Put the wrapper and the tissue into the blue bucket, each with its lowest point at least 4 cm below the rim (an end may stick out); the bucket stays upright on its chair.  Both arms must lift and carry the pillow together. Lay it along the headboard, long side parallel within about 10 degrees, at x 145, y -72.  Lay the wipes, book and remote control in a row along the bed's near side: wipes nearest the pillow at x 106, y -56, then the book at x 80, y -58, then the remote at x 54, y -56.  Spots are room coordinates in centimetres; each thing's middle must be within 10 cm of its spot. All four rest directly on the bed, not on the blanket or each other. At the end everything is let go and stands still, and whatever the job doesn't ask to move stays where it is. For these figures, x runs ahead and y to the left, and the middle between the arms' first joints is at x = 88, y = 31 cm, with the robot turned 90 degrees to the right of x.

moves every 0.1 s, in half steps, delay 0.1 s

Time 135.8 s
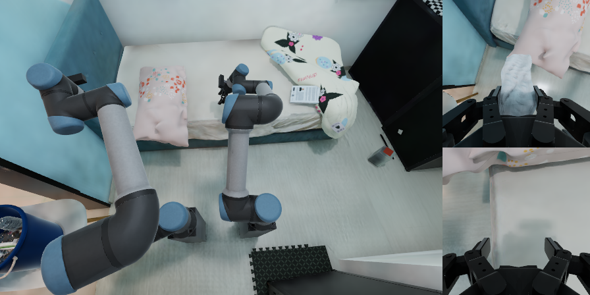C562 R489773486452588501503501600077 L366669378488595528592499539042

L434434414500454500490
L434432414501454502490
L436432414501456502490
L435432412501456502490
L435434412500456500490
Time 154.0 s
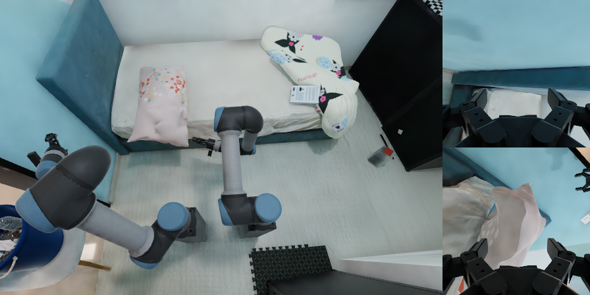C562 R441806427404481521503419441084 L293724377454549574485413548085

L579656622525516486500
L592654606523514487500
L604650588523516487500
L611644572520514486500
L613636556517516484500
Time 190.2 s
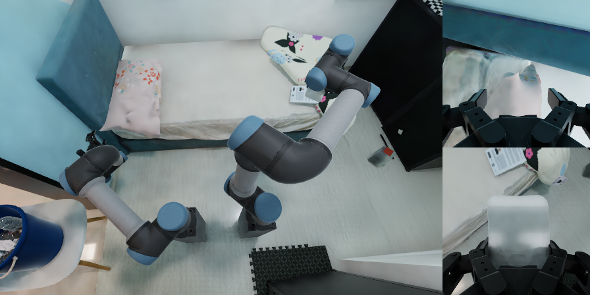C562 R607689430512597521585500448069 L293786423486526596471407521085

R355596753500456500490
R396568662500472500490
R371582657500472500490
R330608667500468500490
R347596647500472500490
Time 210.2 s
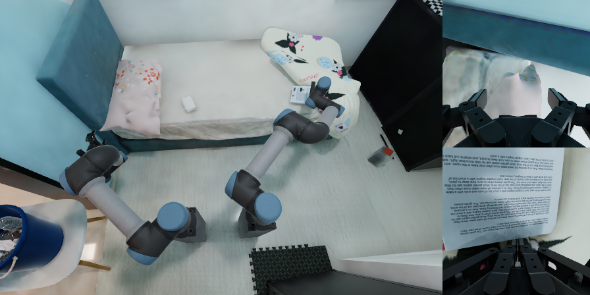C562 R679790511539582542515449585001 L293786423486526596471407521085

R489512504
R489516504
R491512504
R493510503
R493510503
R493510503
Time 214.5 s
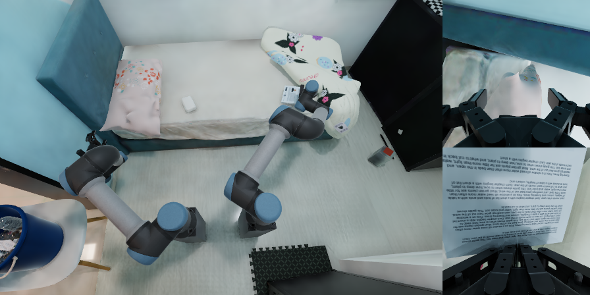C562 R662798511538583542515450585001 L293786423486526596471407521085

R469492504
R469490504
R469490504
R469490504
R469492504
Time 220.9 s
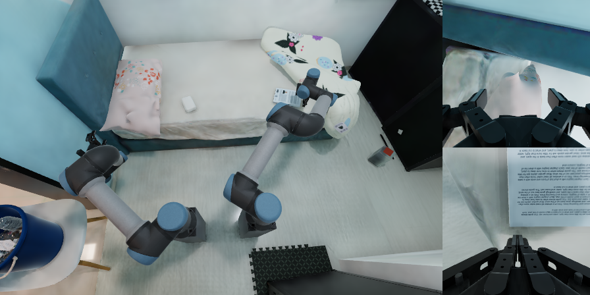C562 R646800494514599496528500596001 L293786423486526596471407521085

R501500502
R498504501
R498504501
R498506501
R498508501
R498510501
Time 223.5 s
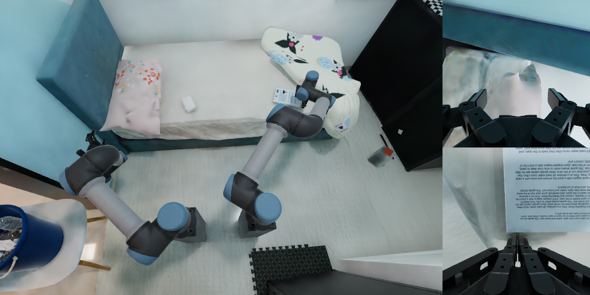C562 R647805494514599497528499596001 L293786423486526596471407521085

R497512499
R497510499
R497510499
R497508499
R497508499
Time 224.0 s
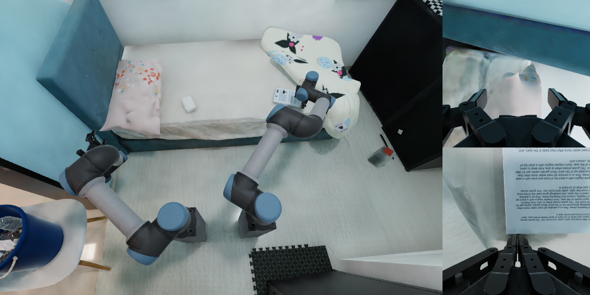C562 R647806494514599497528499596001 L293786423486526596471407521085

R497506499
hold
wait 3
R489500504
R477500507
R467500509
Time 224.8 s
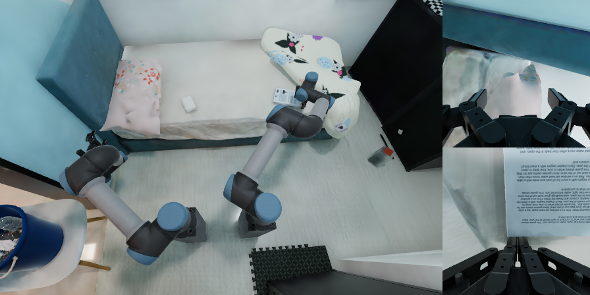C562 R645807494514599497528499596001 L293786423486526596471407521085

R500500500
R500500500
R514500497
hold
hold
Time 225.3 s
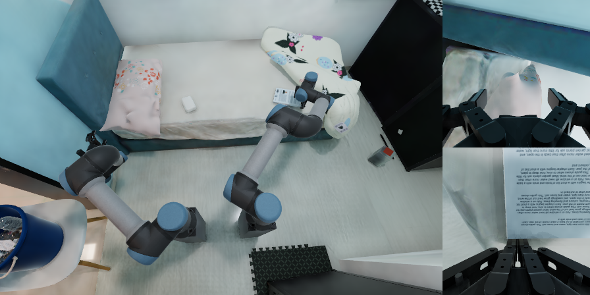C562 R646807494514599497528499596001 L293786423486526596471407521085

R496494500
R494490500
R483490505
R474490510
R467490515498500501499
R473490513
R487490522504498499499
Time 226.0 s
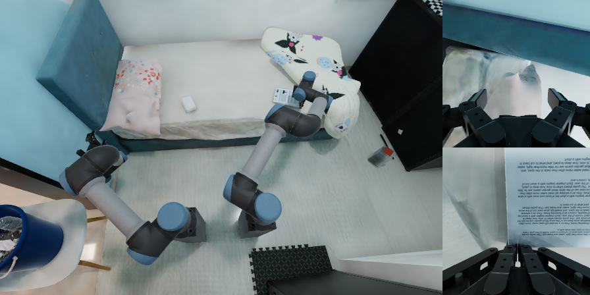C562 R642807495513599496529500596001 L293786423486526596471407521085

R498492529509498496499
R504492537514498497499
R504494537514498497499
R503494535514498497499
R505494535513498495499
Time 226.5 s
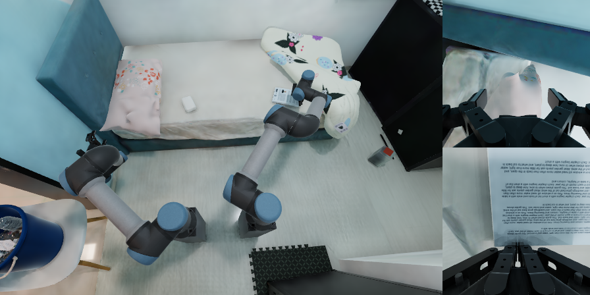C562 R642806501515599503527493596001 L293786423486526596471407521085

R504494533511500496499
R504496533511498496499
R503494529512498497499
R502494527510498498499
R503494525509500496499
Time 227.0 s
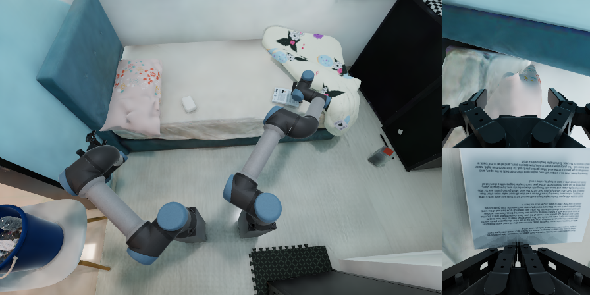C562 R644806508518598513526483595001 L293786423486526596471407521085

R504496520507500497499
R501496519507500497499
R500498517
R502496516506500498499
R501496514
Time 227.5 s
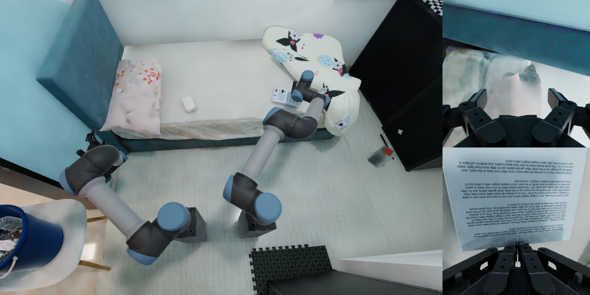C562 R645805512519597517526479594001 L293786423486526596471407521085

R500496515506498498499
R501494514
R501496513506498498499
R500498511
R497498510
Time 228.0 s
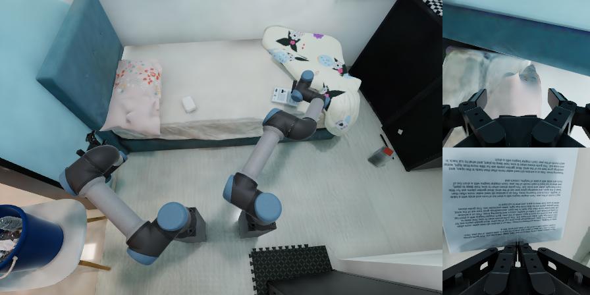C562 R645805514520596520525475594001 L293786423486526596471407521085

R500494511504500499499
R499494509
R499496509
R499494507
R499496509502500499499
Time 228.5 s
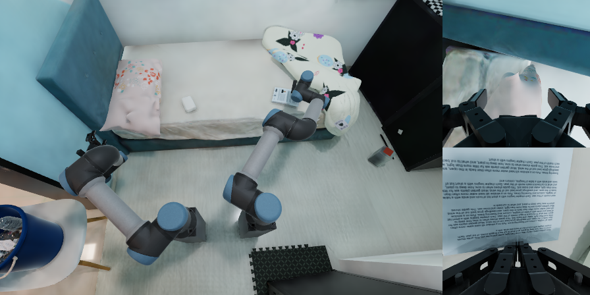C562 R646805516521595522524473593001 L293786423486526596471407521085

R499496507
R499496509504500500499
R499496509
R499496509
R501496508504500499499
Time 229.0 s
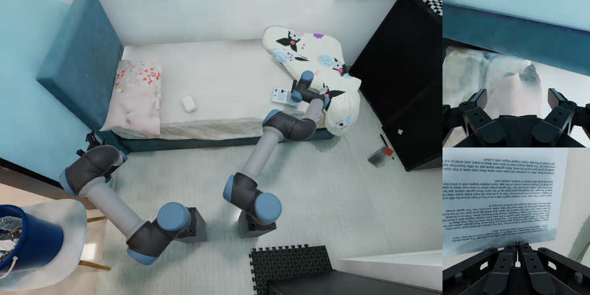C562 R646805517521595524524472593001 L293786423486526596471407521085

R500496506
R500498504
R500492504
R499494503
R499496503
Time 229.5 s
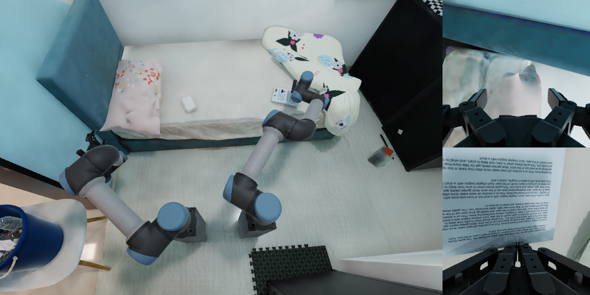C562 R646805518521594525524470592001 L293786423486526596471407521085

R499496503
R499496503
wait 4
R487500505500498500499
R478500509498496501499
R468500513496494500499
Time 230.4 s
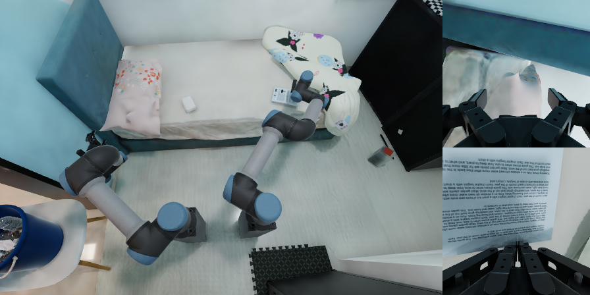C562 R645805518521594525524470592001 L293786423486526596471407521085

R468498513496492500499
R467500513498492501499
R468502513498492501499
R468500513498494501499
R476500510496494501499
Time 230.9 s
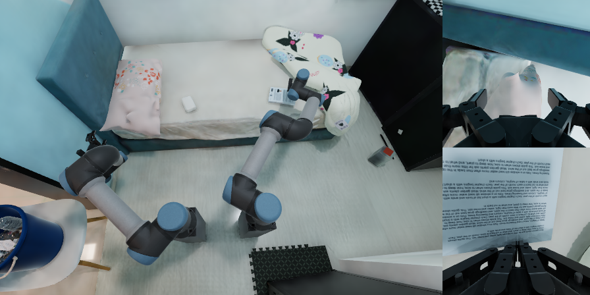C562 R638805521520595524519472594001 L293786423486526596471407521085

R474502506
R472502505498496501499
R465504505497496499499
R466496507497494499499
R467494509496494500499
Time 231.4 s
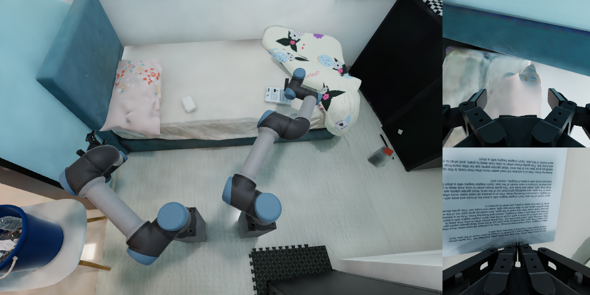C562 R631805523518596522516475595001 L293786423486526596471407521085

R466496507
R467494509498496501499
R475498503
R476494505498496501499
R474494504
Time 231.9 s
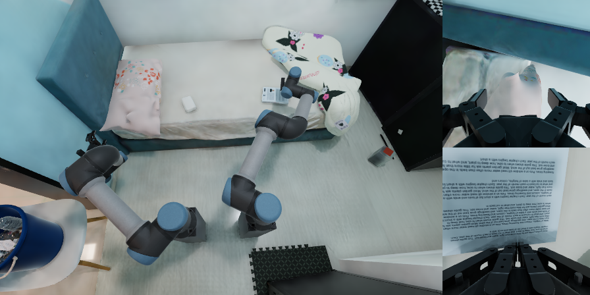C562 R625806523517596521513477596001 L293786423486526596471407521085

R466492507497496499499
R465496505497496499499
R466492507497494499499
R468496506
R470494506498496501499
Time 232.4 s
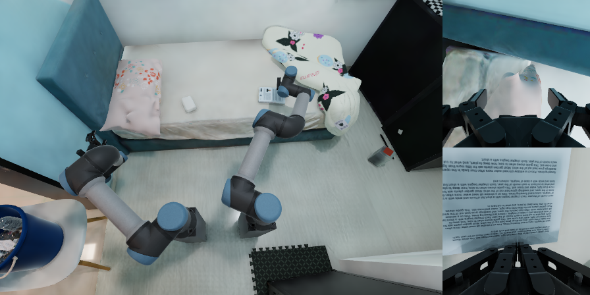C562 R617806524517597519510479597001 L293786423486526596471407521085

R476492505
R478490504498496501499
R478490504
R478490504498496501499
R480490504
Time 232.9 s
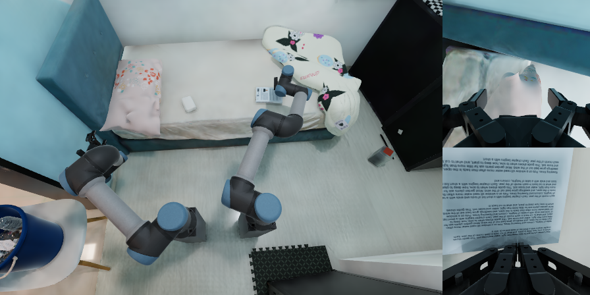C562 R612806525516597518509480598001 L293786423486526596471407521085

R483490505
R482494503497498499499
R484492504
R486492503
R488498503
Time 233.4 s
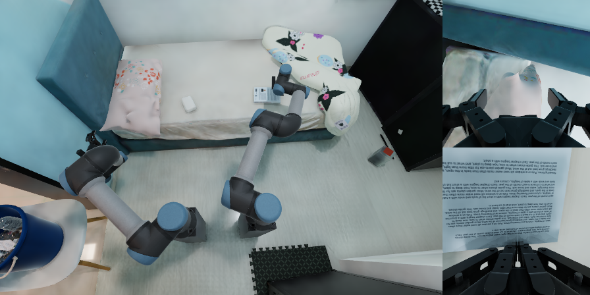C562 R608806525515597516507482598001 L293786423486526596471407521085

R490496502500498500499
R491494504
R492496501
R491492504
R492494501
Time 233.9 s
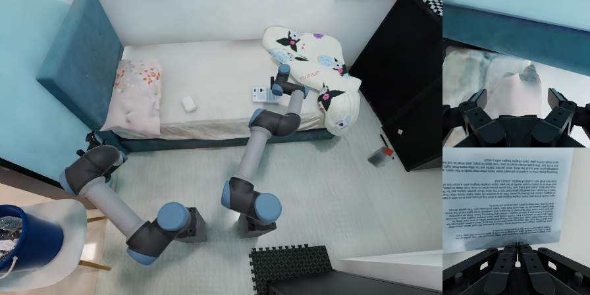C562 R607806525515597516507483598001 L293786423486526596471407521085

R493492503500498500499
R494492502
R495492504
R494496502
R493494503
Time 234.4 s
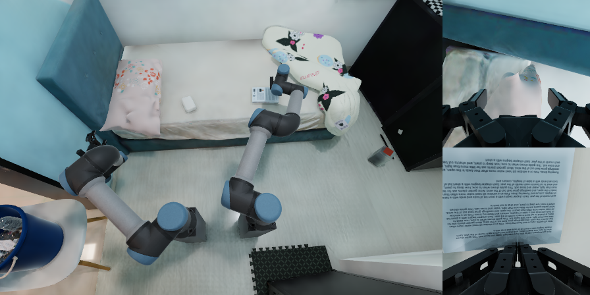C562 R605806526515598516506483598001 L293786423486526596471407521085

R492496501
R493494503500498500499
R494492502
R495492504
R494494502
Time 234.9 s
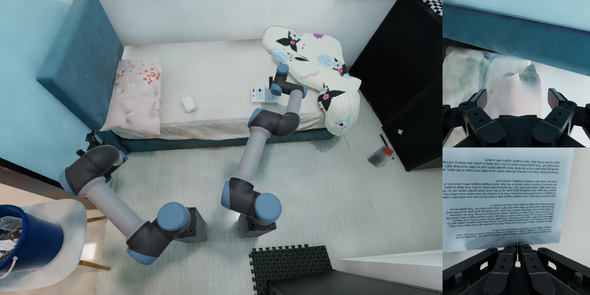C562 R604806526515598516505483598001 L293786423486526596471407521085

R495492504
R496496501
R498496501
R498496501
R498496501
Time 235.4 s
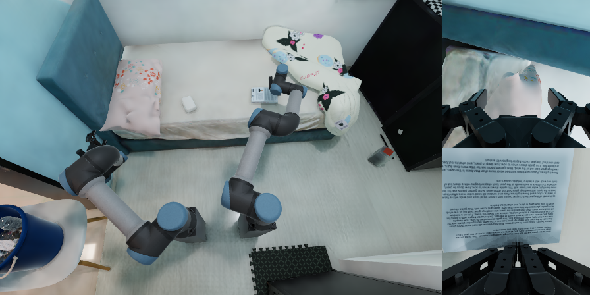C562 R603806526515598516505483598001 L293786423486526596471407521085

R501494502
R501494502
R501496502
hold
hold
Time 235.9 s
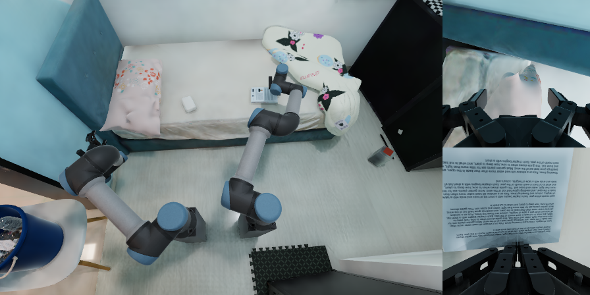C562 R603805526515598516505483598001 L293786423486526596471407521085

hold
hold
R490500502498498501523
R477500503497496499523
R467502504496494500523
R464508501496494500511
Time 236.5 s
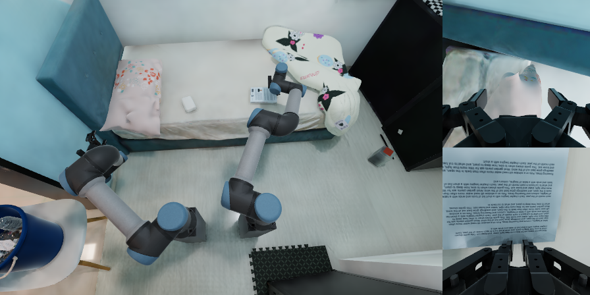C562 R601804526515598516504484599018 L293786423486526596471407521085

R465506503496494501500
R464510501496494501500
R465506503496494500500
R474510500
R474514500497496497513
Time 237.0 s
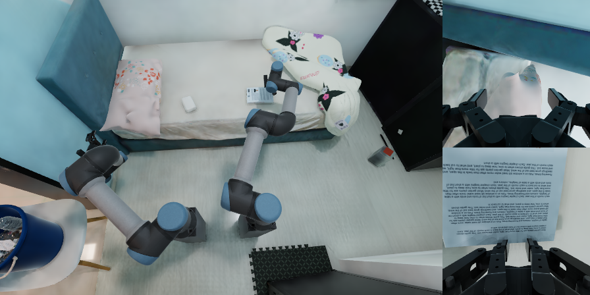C562 R594803528514598514499486599024 L293786423486526596471407521085

R471516498497496497513
R466510501496496495513
R465512499495496493500
R465514499495496493500
R465516499495496493500
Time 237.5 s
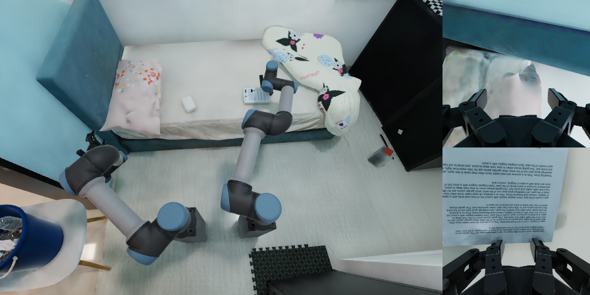C562 R587803528517598513496488599037 L293786423486526596471407521085

R465516499496496495500
R475516497
R473516498496498501519
R471514498497498503519
R463514500498496505518
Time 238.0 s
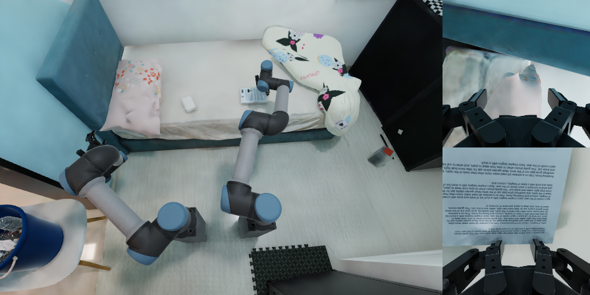C562 R580804529519598511493490599050 L293786423486526596471407521085

R464516497498496505507
R465510499499494507500
R465508499499496507500
R465510499500496506500
R472508500
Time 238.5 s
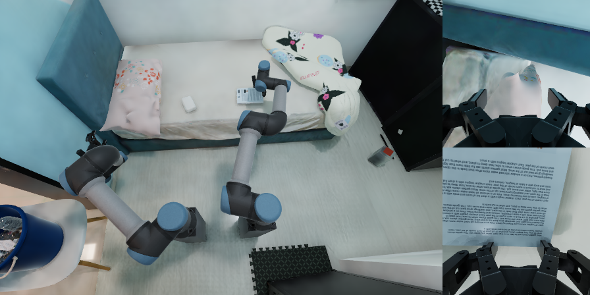C562 R573805529514598511491490599056 L293786423486526596471407521085

R474506500498496501500
R476506499
R475508497497496497500
R479512496
R480508497498498494500
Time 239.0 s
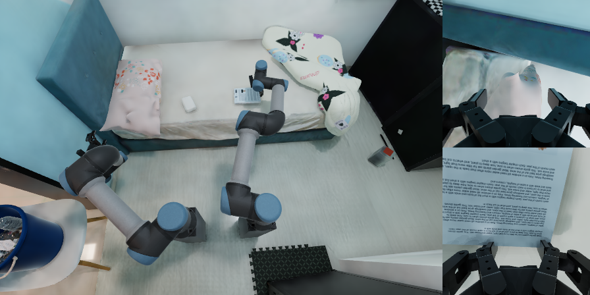C562 R569805529514598511489491599056 L293786423486526596471407521085

R481508497
R481508497499498496500
R486510497
R487508499497498499500
R488508496497498499500
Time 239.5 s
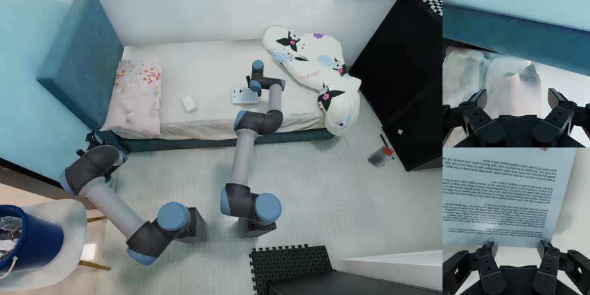C562 R565805529516598511487491599056 L293786423486526596471407521085

R488512496
R490512496499498496500
R490508497
R491512495
R492510497
